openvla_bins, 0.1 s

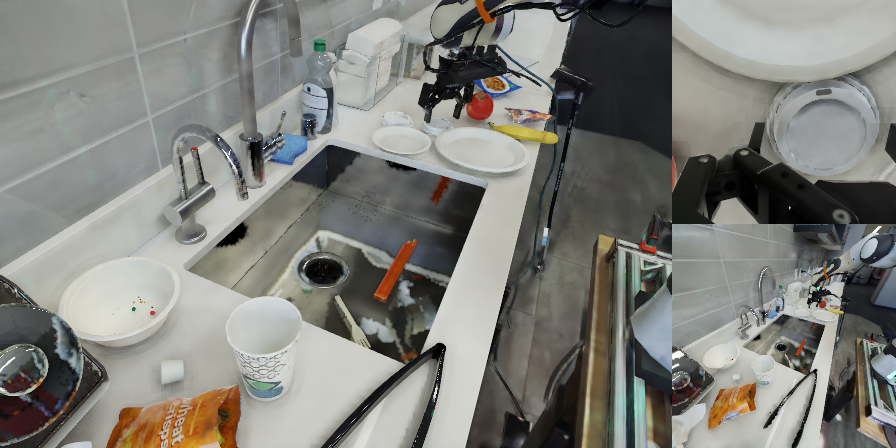R 285 -279 1194, -5 79 61, -93 19 -32, 89. Camera 695, 6 -79 -61

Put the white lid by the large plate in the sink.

128 130 129 128 128 128 255
